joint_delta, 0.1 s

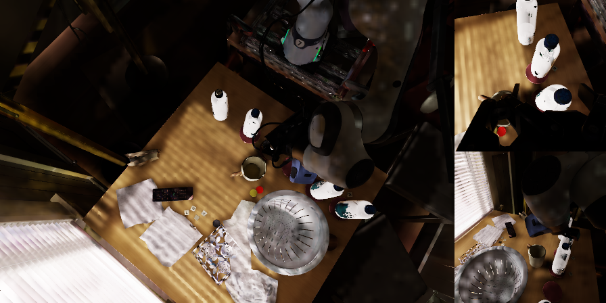R joints 31 13 -5 -123 -24 107 -33, 432 109 255, -22 -54 -81, -95 30 6, 88. Camera 707 116 1009, -19 -14 -97, -56 83 -1

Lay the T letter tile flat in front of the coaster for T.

R412351437360558611386484
